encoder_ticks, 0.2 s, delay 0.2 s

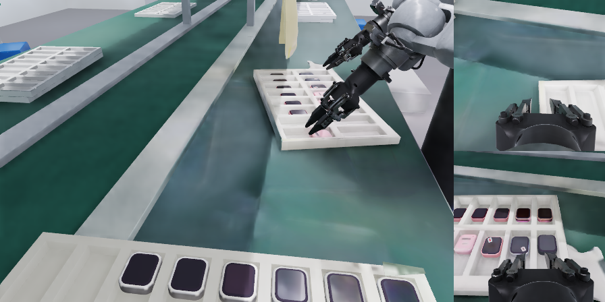R joints 69 -73 -127 118 12 -19 -28, 316 -308 58, 74 24 -63, 31 -95 0, 35. L joints 74 -63 4 -120 -59 29 -71, 368 166 61, 62 16 -76, 26 -96 1, 34. Camera 408 864 425, 19 -82 -54, -98 -22 -1
2831,1222,605,3391,2185,1831,1731,35,2885,1333,2090,680,1372,2383,1244,34

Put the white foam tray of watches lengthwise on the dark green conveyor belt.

2825,1226,582,3385,2197,1852,1767,34,2874,1312,2103,698,1380,2372,1226,34
